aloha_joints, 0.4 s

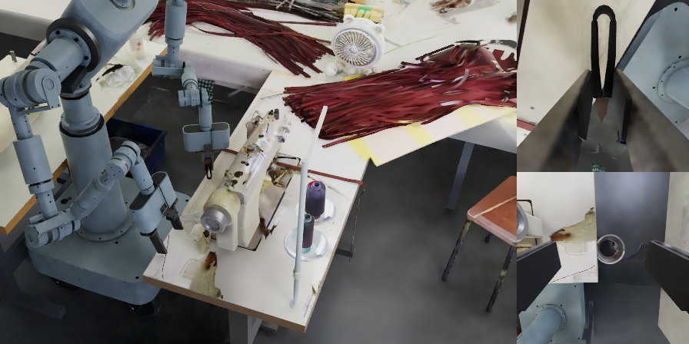R joints 154 -67 -81 -119 26 128 5, 393 -424 252, 27 -1 -96, -1 -100 1, 88. L joints -125 -99 153 -103 9 108 1, 269 81 48, 0 -1 -100, -87 -49 1, 19. Camera 1050 -1428 1620, -26 68 -69, 93 36 0
[-2.180, -1.729, 2.667, -1.803, 0.155, 1.890, 0.021, 0.21, 2.691, -1.167, -1.420, -2.071, 0.455, 2.239, 0.085, 1.00]

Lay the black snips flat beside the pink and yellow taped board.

[-2.111, -1.519, 2.532, -2.061, 0.106, 1.918, 0.143, 0.15, 2.691, -1.167, -1.420, -2.071, 0.455, 2.239, 0.085, 1.00]
